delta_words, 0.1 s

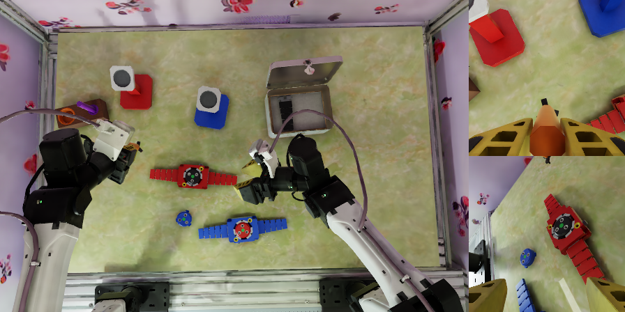R 17 732 10, -89 45 1, 34 65 68, 55. L -257 700 88, 23 82 52, 88 6 -48, 18. Camera 862, 0 100 9, 100 0 0

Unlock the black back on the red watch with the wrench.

R left 19 down 21 away 5 tipaway 15 ccw 6 tipright 3 close 1 L right 41 up 5 near 30 tipnear 1 cw 15 tipright 1 close 15
